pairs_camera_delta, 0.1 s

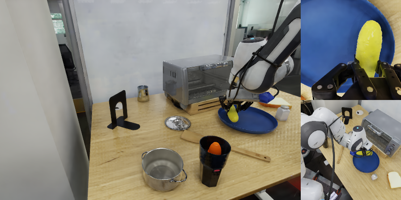R 385 63 756, 10 79 60, -96 -8 26, 33. Camera 417, -3 -91 -42

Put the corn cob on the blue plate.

position x=-2 y=+4 z=+9 rotation rx=+0.4 ry=+0.0 rz=+0.0 grip=-33
